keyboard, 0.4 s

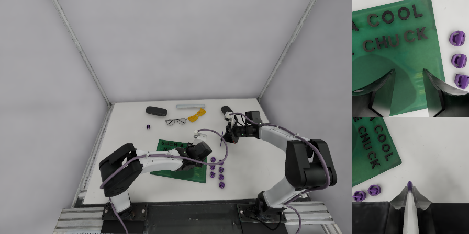R 242 730 458, -74 58 35, 53 17 83, 6. L 85 762 355, 27 74 62, 93 -3 -37, 45. Camera 825, -2 76 65, 100 3 0

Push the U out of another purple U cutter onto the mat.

R> d7 f6 s12 k2 q1 l10 x6 L> a45 w39 k4 q5 j1
